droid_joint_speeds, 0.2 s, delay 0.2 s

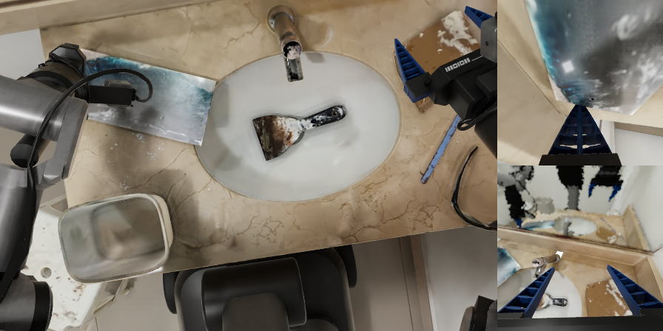R joints -3 -27 -24 -127 133 -72 75, 446 -311 232, 80 22 -55, 27 -96 1, 101. L joints -41 30 -28 -68 -157 -68 -9, 524 277 16, 40 13 -91, -88 33 -34, 0. Camera 317 -42 831, -2 2 -100, -15 -99 -2

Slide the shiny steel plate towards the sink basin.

[0.00, 0.00, 0.00, 0.00, 0.00, 0.00, 0.00, 0.00, 0.02, -0.06, -0.04, -0.13, -0.09, -0.11, -0.13, 1.00]
